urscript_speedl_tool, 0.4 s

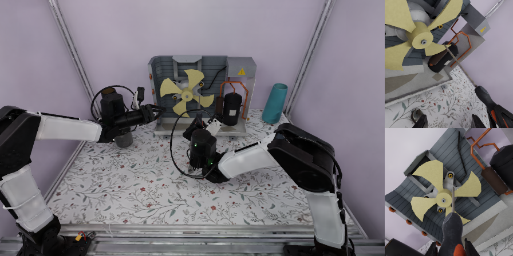R 21 437 557, 4 -6 100, 73 68 1, 28. L -132 425 615, 82 12 56, 49 -65 -58, 45. Camera 661, -1 64 77, 100 1 0

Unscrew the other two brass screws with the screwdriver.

speedl(in_tool([-0.069, -0.004, -0.026, -0.04, 0.02, 0.70]), a=5) # right
rq_move(255) # right
speedl(in_tool([-0.051, -0.006, 0.013, -0.07, 0.06, -0.68]), a=5) # left
rq_move(134) # left
